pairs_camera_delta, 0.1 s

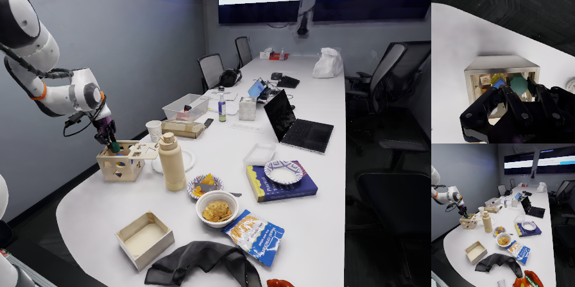R -482 0 978, 5 79 61, 5 -61 79, 37. Camera 645, -5 -85 -53

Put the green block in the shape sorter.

position x=-1 y=+13 z=+8 rotation rx=+0.0 ry=+0.0 rz=+0.1 grip=-37
